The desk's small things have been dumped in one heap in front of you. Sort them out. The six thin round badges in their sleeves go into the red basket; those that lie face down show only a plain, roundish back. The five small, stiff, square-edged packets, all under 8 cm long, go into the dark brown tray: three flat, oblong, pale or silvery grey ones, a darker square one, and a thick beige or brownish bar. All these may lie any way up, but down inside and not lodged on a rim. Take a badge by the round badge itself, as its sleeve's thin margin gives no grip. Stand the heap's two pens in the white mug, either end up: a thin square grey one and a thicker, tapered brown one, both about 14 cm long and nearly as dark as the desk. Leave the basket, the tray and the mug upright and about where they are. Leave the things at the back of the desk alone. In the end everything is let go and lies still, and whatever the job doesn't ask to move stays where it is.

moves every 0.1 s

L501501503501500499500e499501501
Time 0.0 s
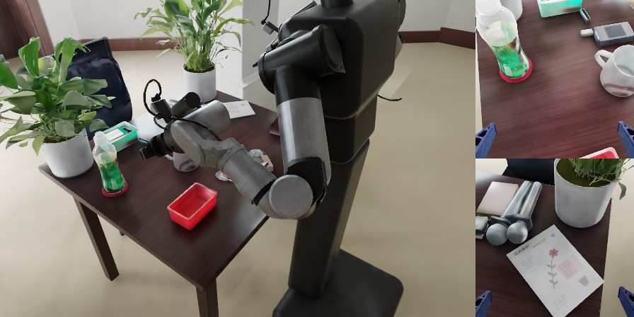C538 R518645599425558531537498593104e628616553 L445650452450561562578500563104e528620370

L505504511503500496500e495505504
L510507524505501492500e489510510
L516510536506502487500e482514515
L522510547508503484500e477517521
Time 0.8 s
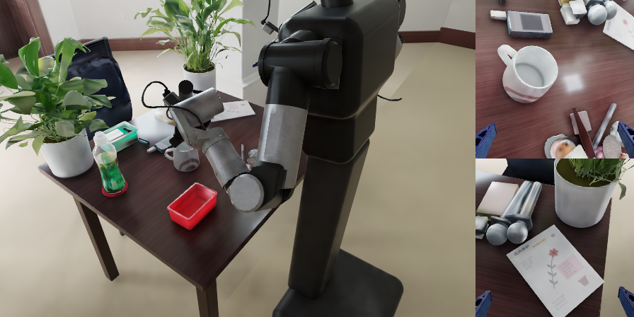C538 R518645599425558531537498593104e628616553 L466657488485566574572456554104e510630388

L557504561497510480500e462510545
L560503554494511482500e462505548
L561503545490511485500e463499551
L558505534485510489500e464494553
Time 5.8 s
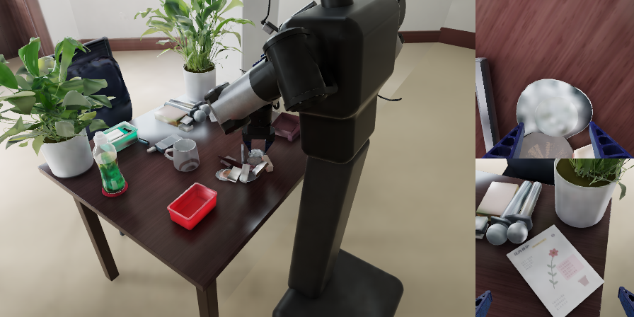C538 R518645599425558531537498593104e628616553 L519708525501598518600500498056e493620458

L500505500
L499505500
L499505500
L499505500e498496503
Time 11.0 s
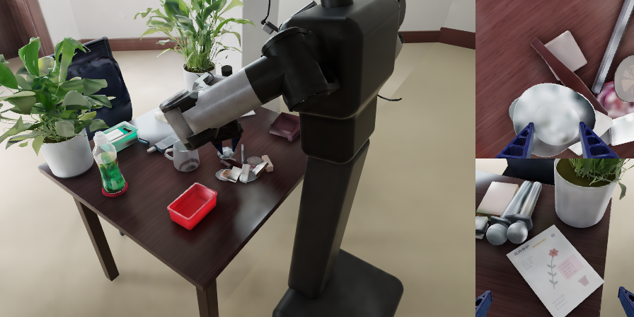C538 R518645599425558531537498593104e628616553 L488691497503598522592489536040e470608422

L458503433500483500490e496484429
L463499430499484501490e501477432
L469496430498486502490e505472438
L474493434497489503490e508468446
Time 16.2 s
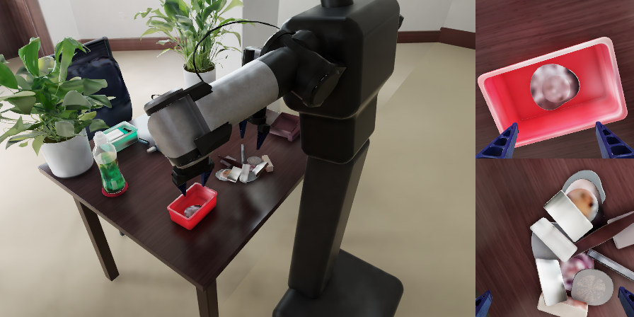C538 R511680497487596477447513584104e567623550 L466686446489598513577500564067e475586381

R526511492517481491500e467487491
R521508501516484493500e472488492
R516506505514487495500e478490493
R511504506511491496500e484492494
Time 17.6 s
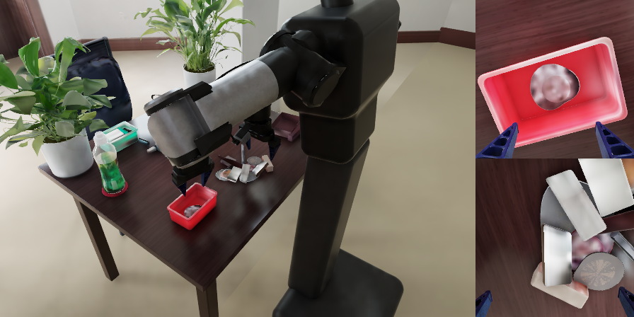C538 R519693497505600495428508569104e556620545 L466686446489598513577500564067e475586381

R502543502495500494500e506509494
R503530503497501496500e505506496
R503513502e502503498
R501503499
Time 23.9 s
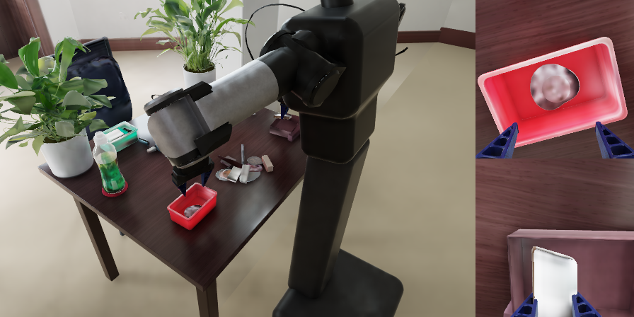C538 R547698569479598498543512589028e617601570 L466686446489598513577500564067e475586381

R501538488500500513490e522521479
R503528489500500510490e518515482
R503517494501500506490e511509488
R501507497e504504495
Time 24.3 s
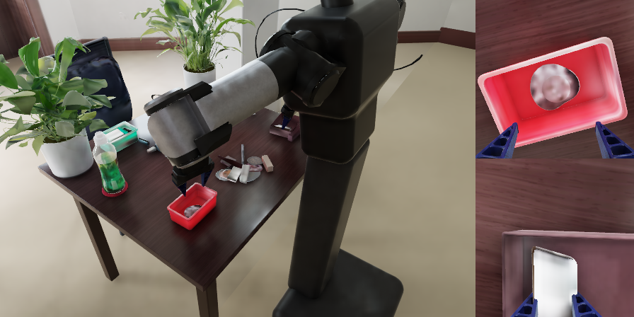C538 R547708565467594498541516590028e624607564 L466686446489598513577500564067e475586381

hold
hold
hold
hold
R500500500500500500514
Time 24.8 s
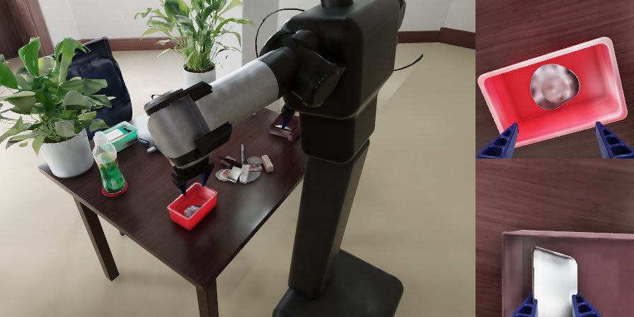C538 R547708565467594498541516590029e624607563 L466686446489598513577500564067e475586381

R500499500499500500510
R500497500499500500507
R500496502
R499478500
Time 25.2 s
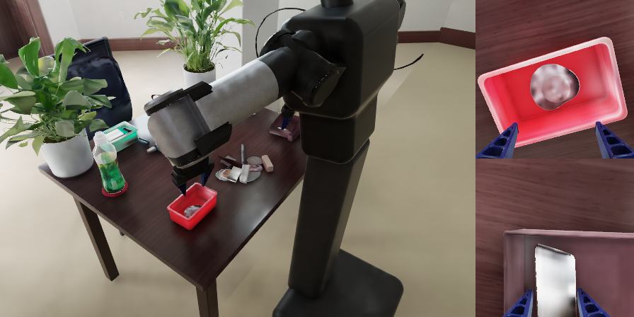C538 R547706565467594497541517589037e624605564 L466686446489598513577500564067e475586381

R500461500
R498453500
R499454499
R499473500
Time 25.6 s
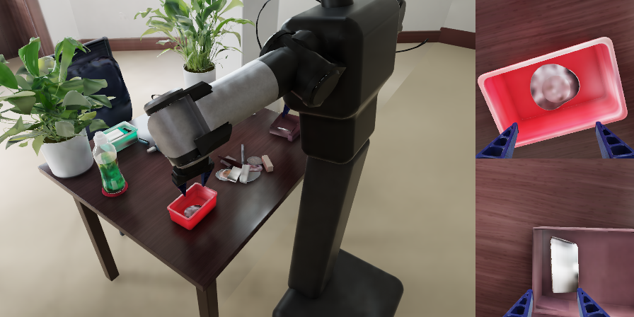C538 R547689565467594498541517589037e627595568 L466686446489598513577500564067e475586381

R500492500
hold
hold
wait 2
R499500498500501499500e499502500
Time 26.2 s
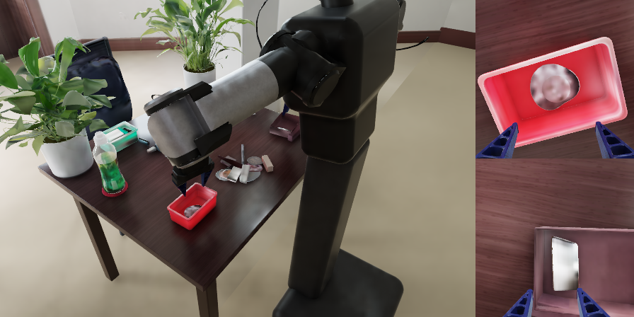C538 R547689565467594498542517589037e627594568 L466686446489598513577500564067e475586381

R498501495499503499500e497505500
R495503489497505499500e495508500
R494505483495507498500e492512499
R491505478493509497500e488517499
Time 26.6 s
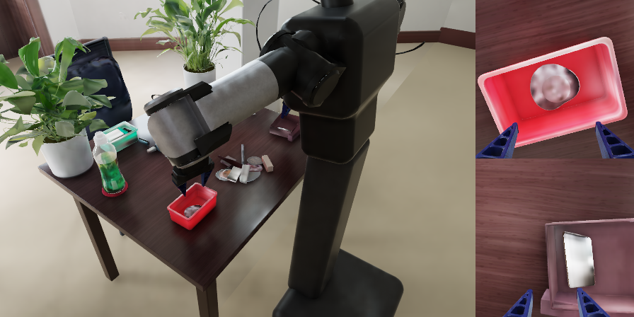C538 R546690560469595495550520584037e624597568 L466686446489598513577500564067e475586381

R489506474493511496500e485520499
R487506471492512495500e481521499
R486505466492512494500e478522498
R485503464493513493500e475523497
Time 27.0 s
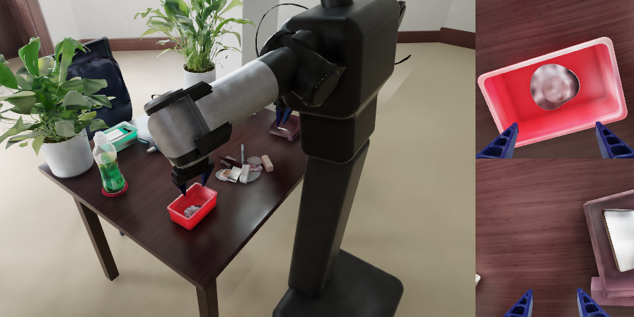C538 R541692547476597490567524570037e617606567 L466686446489598513577500564067e475586381

R484502462493512493500e472523496
R483499461494512493500e469522495
R485498462496512492500e466520495
R485496462497511492500e464518494
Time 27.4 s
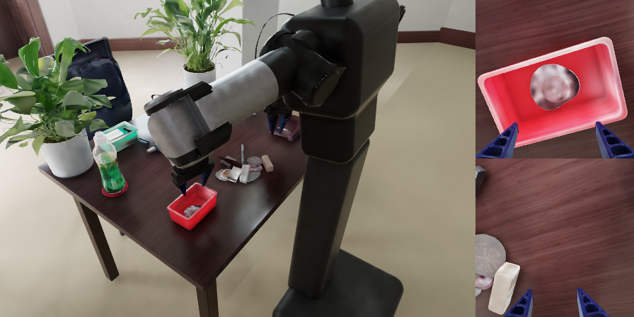C538 R535692531485598486582520554037e604615565 L466686446489598513577500564067e475586381

R486494464499510492500e462516493
R487493467501510492500e462513491
R489492469502509493500e463510491
R491491473503508494500e465508490
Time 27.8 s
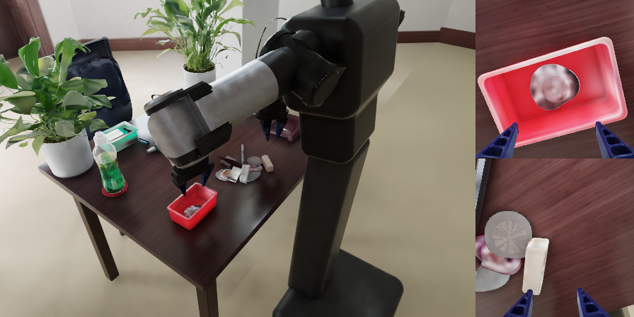C538 R531689517495599488591510540037e589620561 L466686446489598513577500564067e475586381

R492490477504507495500e467506490
R493490480505507496500e469504490
R494491484506506497500e472502490
R495492487505504498500e476501491
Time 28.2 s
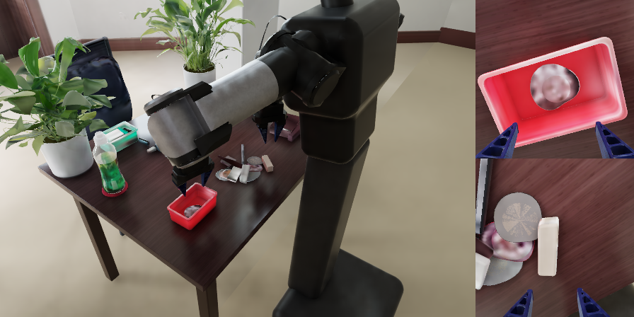C538 R529686510499600495595502532037e578622557 L466686446489598513577500564067e475586381

R495493491504503499500e481500493
R496495494504503499500e486500494
R498497497503502500500e491500496
Re497499499
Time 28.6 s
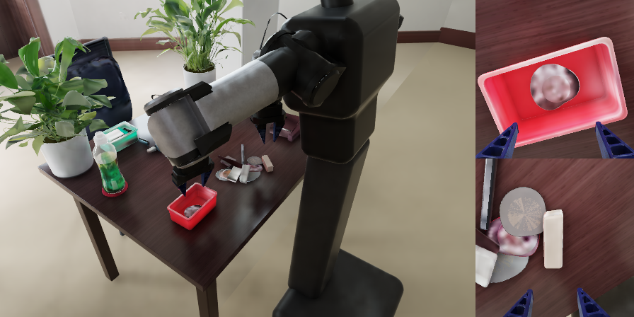C538 R528684507500600500596500528037e572622554 L466686446489598513577500564067e475586381

hold
hold
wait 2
R498512499500501500500e502503498
R497540498499503500500e509510492
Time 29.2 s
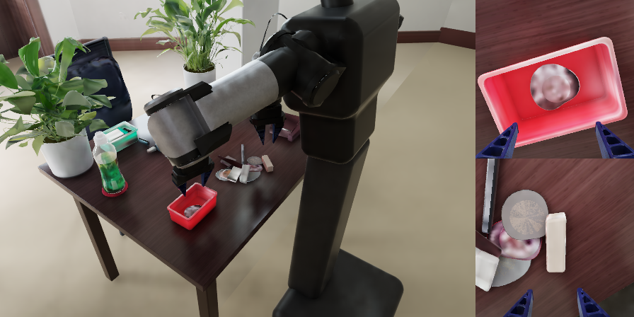C538 R526688507499600500596501527037e573623554 L466686446489598513577500564067e475586381

R501562498499504499500e514516487
R507555500501503498500e512513488
R506527500e505506494
R502506499
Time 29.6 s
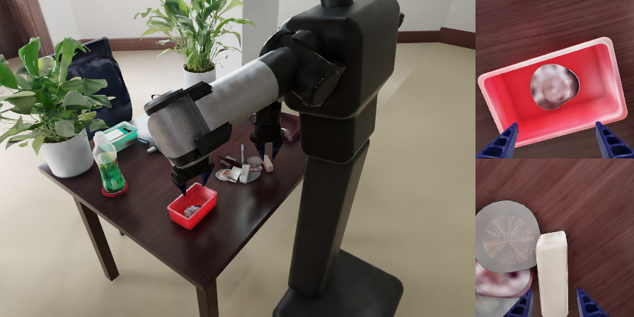C538 R528704507500600500597500524037e576627551 L466686446489598513577500564067e475586381

hold
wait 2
R500503499
R500505500
R500506500
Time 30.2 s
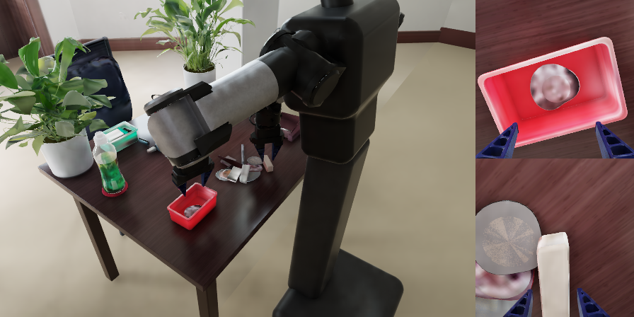C538 R527705507500600500597500524037e576627550 L466686446489598513577500564067e475586381

R500507500
R501507499
R501507500
R501507499e498498502
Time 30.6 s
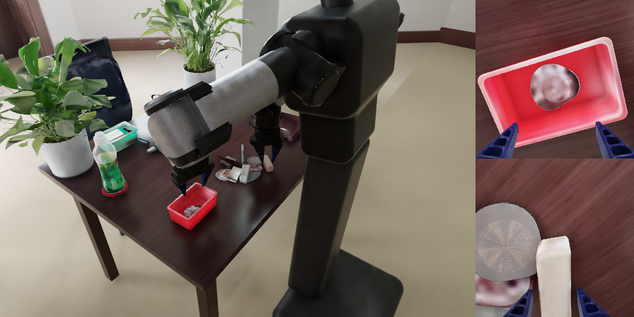C538 R527707506500600500597500524037e576627550 L466686446489598513577500564067e475586381

R501507500
R501504501
hold
hold
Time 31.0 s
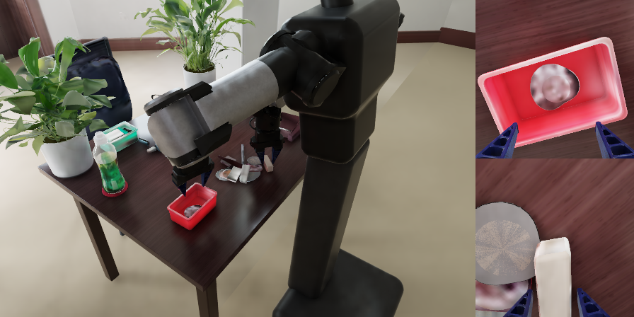C538 R527709506500600500597500524037e576627550 L466686446489598513577500564067e475586381

hold
hold
R500500501500500500471
R500500501500500500471
R500500500500500500483
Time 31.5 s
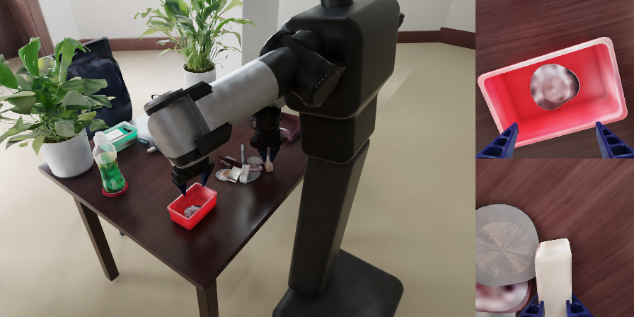C538 R528709507500600500597500524018e576627550 L466686446489598513577500564067e475586381

R500500500500500500491
R500500500500500500491
R500500500500500500491
R500476500
R500452500
R499450508
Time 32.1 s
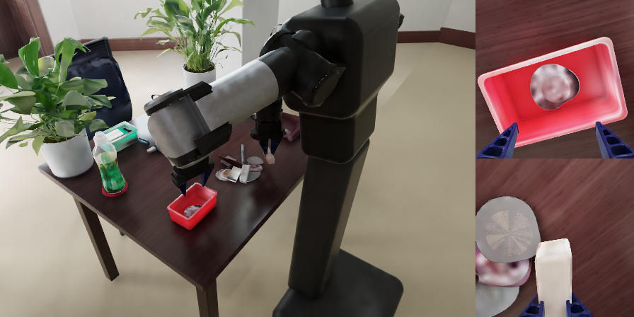C538 R528697507501600500597499524018e575624553 L466686446489598513577500564067e475586381

R504460518
R504479514e500482520
R499492504e496488511
hold
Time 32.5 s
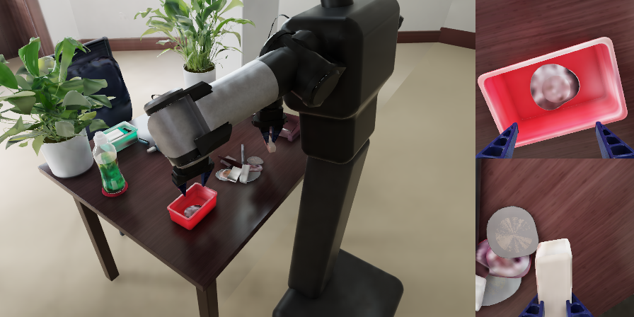C538 R529690511500600500597500524018e575619559 L466686446489598513577500564067e475586381

hold
hold
R501501501e501499501
R503502506500497499490e502496504
R505504513501493499490e503493508
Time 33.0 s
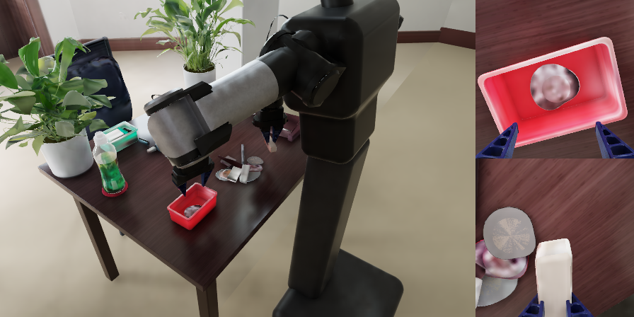C538 R530690513501600500596499527018e575618560 L466686446489598513577500564067e475586381

R507506521502490499490e505489511
R510508527503488498490e506486514
R512508533503486497490e507483516
R514508537503485497490e509480517
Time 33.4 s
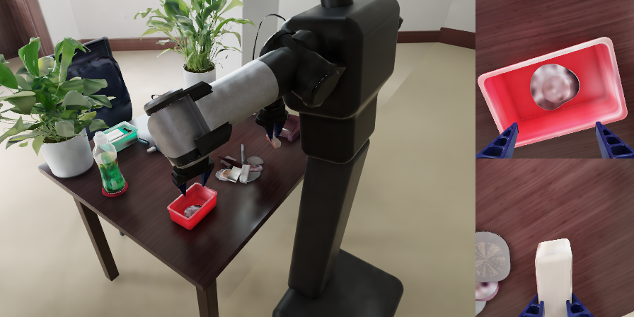C538 R534693524503600504589495545018e578612566 L466686446489598513577500564067e475586381

R516507542503484497490e511478518
R518505545503484496490e512476517
R518503548503484496490e513474517
R518502549502484496490e514473516
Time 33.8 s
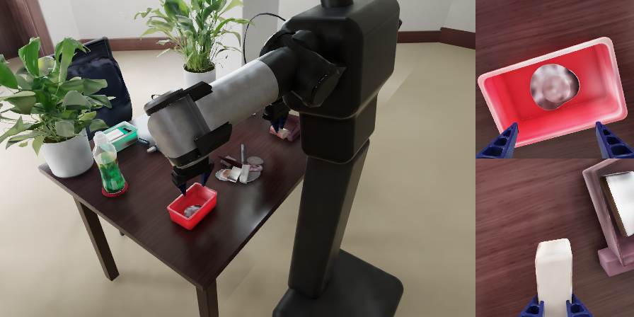C538 R541695543507599509574489566018e584601573 L466686446489598513577500564067e475586381

R519500550502485496490e515472514
R519497549502487497490e516472512
R520495547502488498490e517472510
R519493545502489498490e517474508
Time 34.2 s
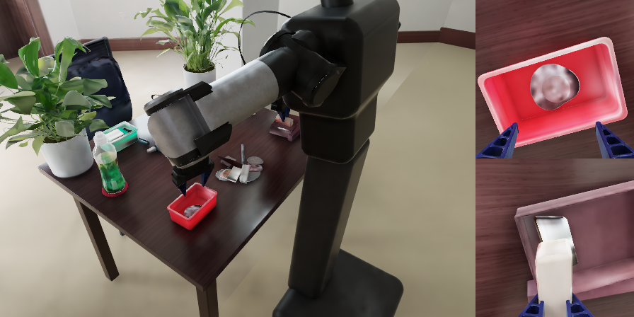C538 R549694563508599512559485579018e590590578 L466686446489598513577500564067e475586381

R518492541501490498490e515476506
R515492536501491499490e514479504
R514493531501493499490e512482503
R512494525501495499490e510486502
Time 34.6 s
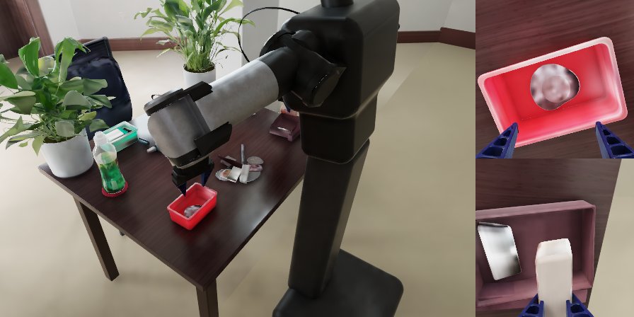C538 R555691576509599514548483586018e596582580 L466686446489598513577500564067e475586381

R508495519501496500490e507489501
R505497510e504494501
R502498504e501498500
hold
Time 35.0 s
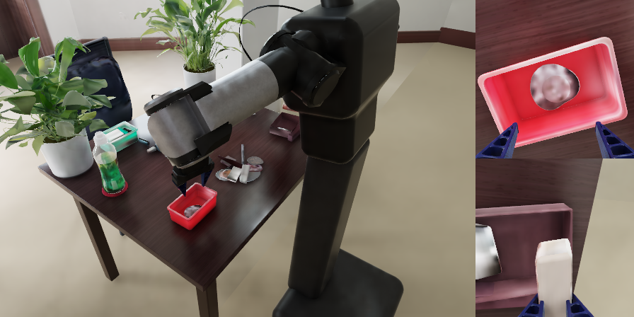C538 R557690580508598515546483587018e597580580 L466686446489598513577500564067e475586381

hold
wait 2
R498517501e494511499
R499548501e485531496
R504556498e485536493
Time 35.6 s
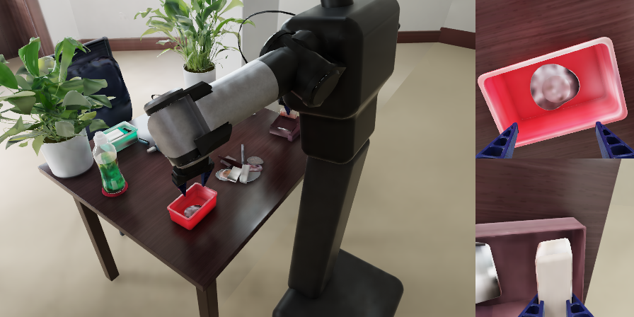C538 R556701580507599515546483587018e595585579 L466686446489598513577500564067e475586381

R507531499e493520496
R502508501
hold
hold
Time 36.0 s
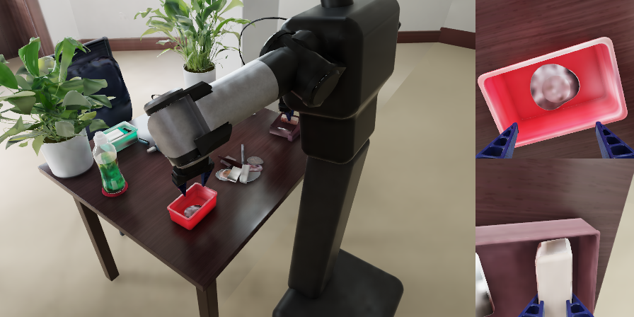C538 R557706580508599515546483587018e593590578 L466686446489598513577500564067e475586381

hold
R500500500500500500514
R501499500500500500510
R501498500500500500506
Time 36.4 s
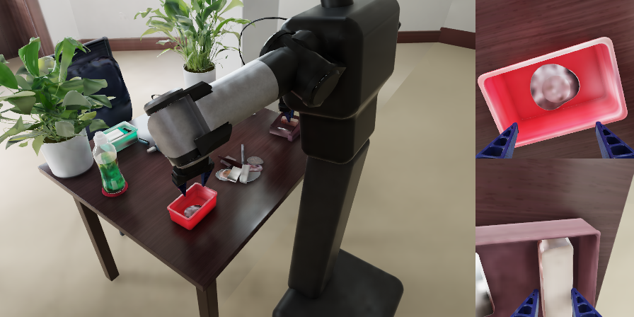C538 R557706580508599515546483587028e593589579 L466686446489598513577500564067e475586381

R500497500
R500481500
R500465500
R497459501
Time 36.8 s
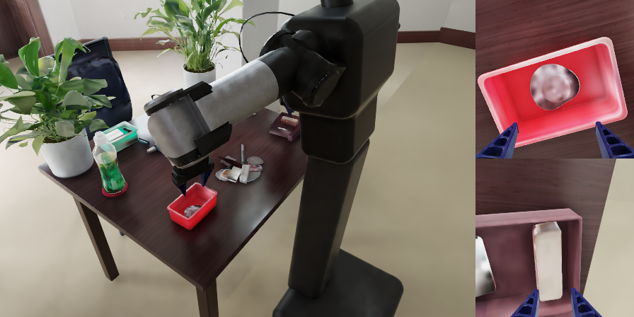C538 R557697581509598515546483587028e596584580 L466686446489598513577500564067e475586381

R497460499
R498476499
R498492499
hold
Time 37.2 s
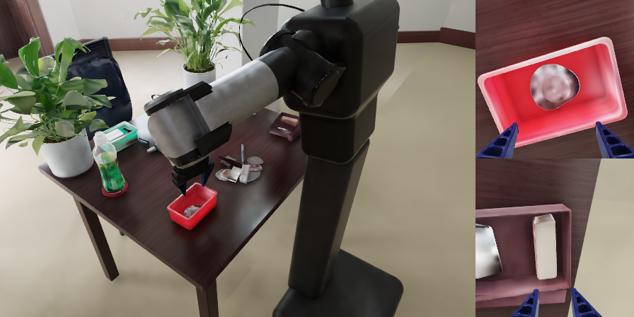C538 R557689580508598515546483587028e598578580 L466686446489598513577500564067e475586381

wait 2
L501501503e500502501
L503504511501501499500e498509506
L506507522501503497500e495517514
L510509533501505496500e493524523
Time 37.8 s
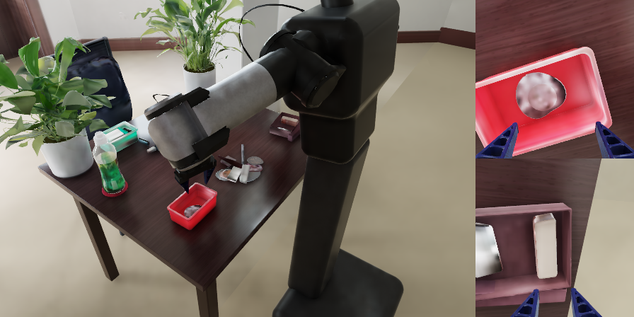C538 R557689580508599515546483587028e598578580 L468688452492599515579497562067e473591386

L515510544501507496500e491529532
L522510552501510496500e491531542
L528508558500513495500e492530551
L533504561499516495500e494527560
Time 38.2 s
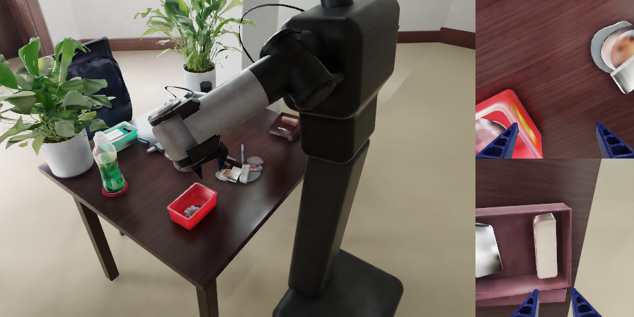C538 R557689580508599515546483587028e598578580 L478692475502599516587491548067e470604404

L538500562499518497500e498522566
L542496559498520499500e502516570
L545493554496522500500e508509573
L545490548495522502500e513503572
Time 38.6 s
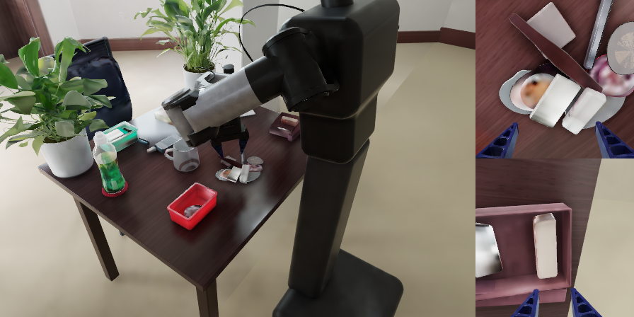C538 R557689580508599515546483587028e598578580 L497690498508599511597490520067e472610432

L542488540495521503500e517498566
L539488531495520505500e520494558
L532489523496518506500e520491549
L527490516496516505500e519491539
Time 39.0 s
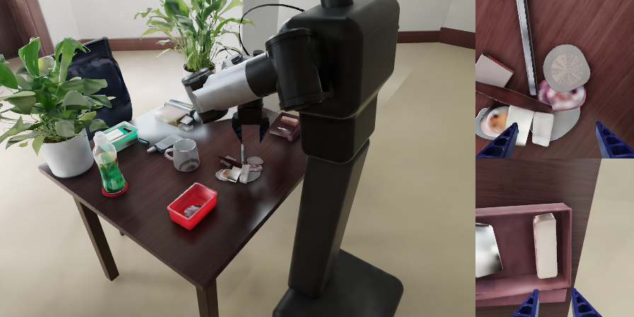C538 R557689580508599515546483587028e598578580 L513685511503600503600497493067e479608455

L517493511497511505500e516493528
L510496506498506503500e510496516
L502499502e503498506
hold
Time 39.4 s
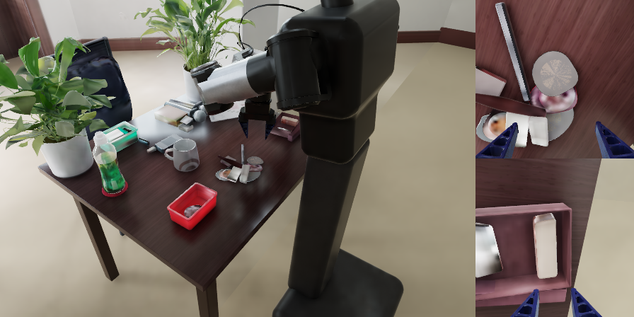C538 R557689580508599515546483587028e598578580 L517683513500600500599500485067e483607461

hold
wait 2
L499508501502500500500e500504496
L498527503505499499500e500513488
L499549501508499498500e501524479
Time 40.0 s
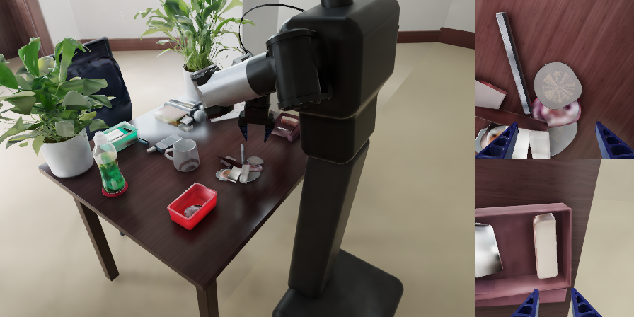C538 R557689580508599515546483587028e598578580 L516690515501600507599500485067e483610459

L500559496510500498500e503528473
L503554491509501498500e504526473
L504536491505501499500e504518481
L503515495e503508492
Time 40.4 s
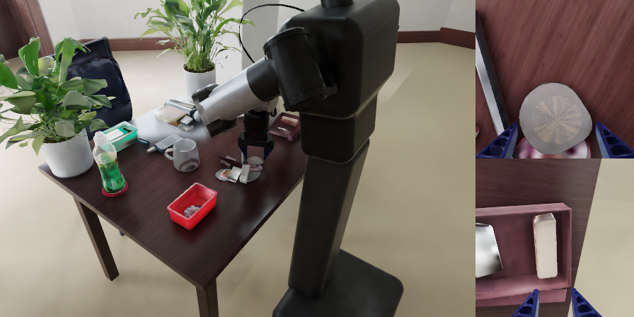C538 R557689580508599515546483587028e598578580 L517708513502599517599500484067e485618450

L501503498
L500501500
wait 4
L500502500500500500492
L500504499500500500492
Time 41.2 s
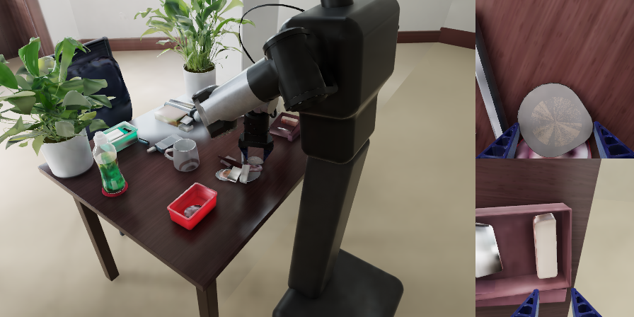C538 R557689580508599515546483587028e598578580 L517709513502598517599500484062e485619450

L500505499500500500495
L500506499
L500506499
L500504499
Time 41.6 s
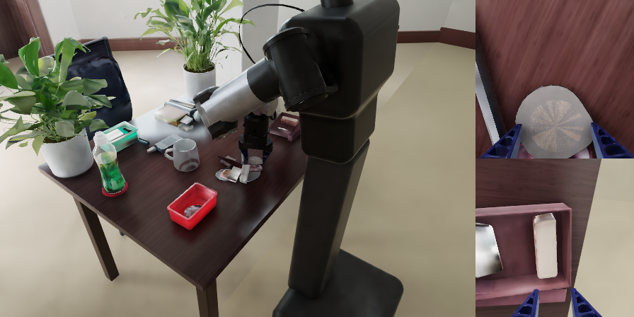C538 R557689580508599515546483587028e598578580 L517711513502598517599500484059e485619450

L500502499
hold
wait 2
L500501499500500500470
L500501499500500500470
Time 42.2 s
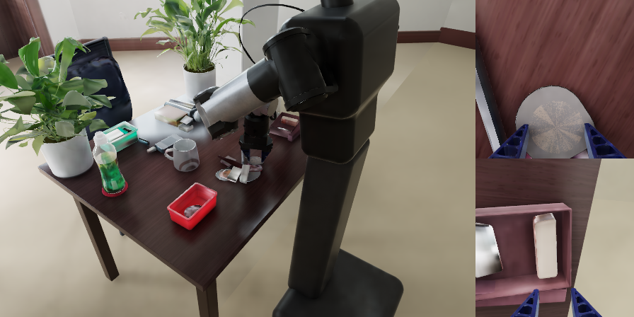C538 R557689580508599515546483587028e598578580 L517711513503598518599500484048e485619450

L500501499500500500482
L500501499500500500482
L500501499500500500482
L500477499
L500453499
L497450501
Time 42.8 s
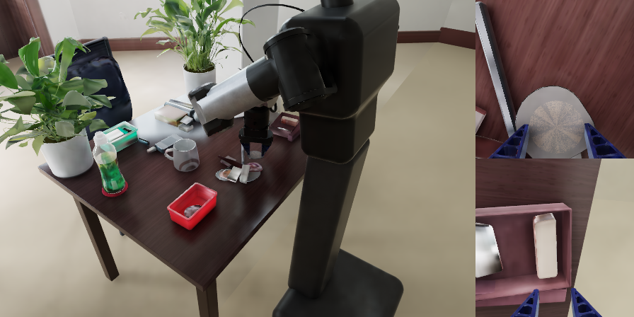C538 R557689580508599515546483587028e598578580 L516700512503599517599500484048e482616449

L495462496
L493468492
L493467494
L496480497
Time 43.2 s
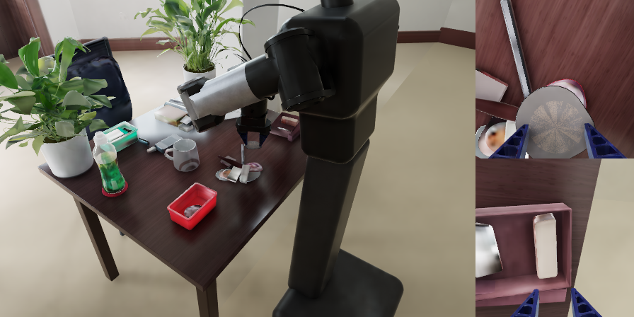C538 R557689580508599515546483587028e598578580 L514688509503598517599500484048e476610447

L499492500
L501498501
hold
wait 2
L497499499500499499490e498499497
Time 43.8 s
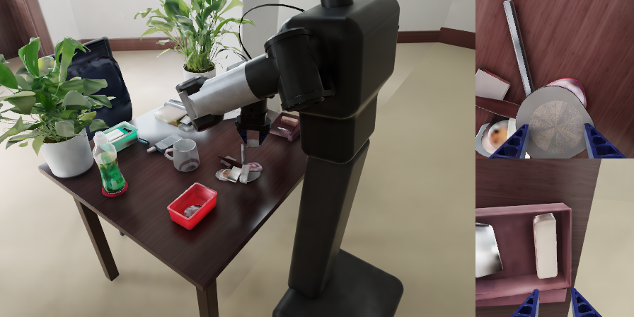C538 R557689580508599515546483587028e598578580 L513687509503598517599500484048e475610445

L489502493500494498490e494500487
L477505484500488497490e490501472
L468508474500483495490e487501458
L460508465501479495490e486497446
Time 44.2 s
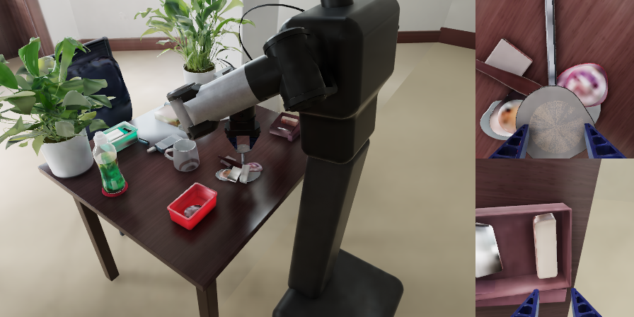C538 R557689580508599515546483587028e598578580 L502689501504598519600495504048e472609433

L455508455500477496490e488493438
L453506447500476497490e492488434
L452504441500475498490e497481432
L454500436499476500490e502475434
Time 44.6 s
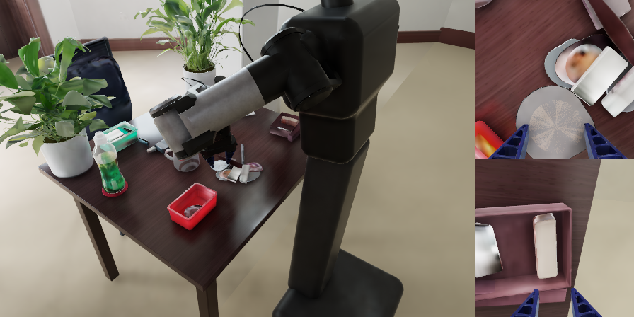C538 R557689580508599515546483587028e598578580 L482691479500598520592492538048e469603407

L458496434498479502490e506470440
L465493437498482503490e508467448
L472491444498485503490e510467458
L479490453498488503490e509470468
